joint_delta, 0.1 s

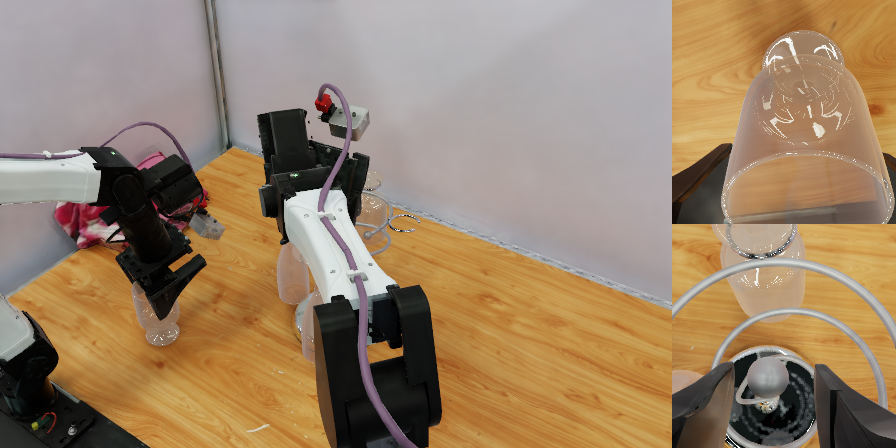R joints 49 102 98 -27 39 20, 393 1 271, 90 9 -42, 10 -100 0, 40. L joints -17 75 54 -56 -3 0, 213 249 92, 21 -2 -98, -27 -96 -4, 68. Camera -237 -397 820, 66 43 -62, 55 -84 0

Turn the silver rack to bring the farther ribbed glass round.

R496499476519483491499 L496488496517495497483
